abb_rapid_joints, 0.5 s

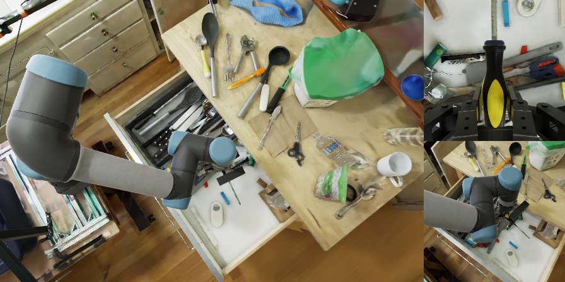R joints -224 -65 110 -135 -90 52, 496 -291 250, 0 1 -100, -99 11 0, 25. Camera 386 -410 1410, 11 18 -98, 85 -53 0
MoveAbsJ [-224.0,-64.6,109.6,-134.9,-89.8,52.1], vmax, fine, tool0;
g_MoveTo 25.4;

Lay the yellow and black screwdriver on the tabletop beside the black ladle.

MoveAbsJ [-211.0,-66.7,103.2,-126.3,-89.8,60.5], vmax, fine, tool0;
g_MoveTo 0.0;
